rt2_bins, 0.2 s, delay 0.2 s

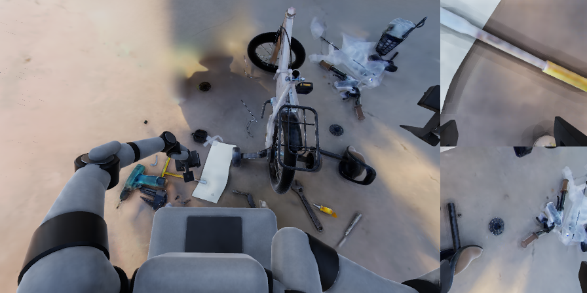R 380 -531 532, 69 11 -71, 67 -44 59, 89. L 391 123 68, -10 -7 -99, -23 97 -5, 64. Camera 89 -34 933, 43 1 -90, 0 -100 -1

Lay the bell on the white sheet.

0 128 128 128 128 128 128 2 137 137 129 133 113 121 68
